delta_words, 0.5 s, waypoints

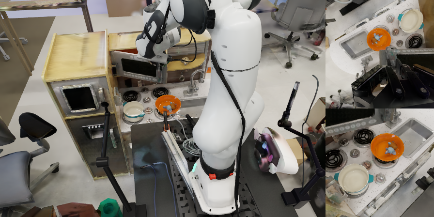R -18 727 946, 6 98 20, -96 1 28, 18. Camera 1169, 0 74 67, 100 0 0

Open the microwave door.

R left 45 near 76 tipnear 2 cw 15 tipleft 1 close 18
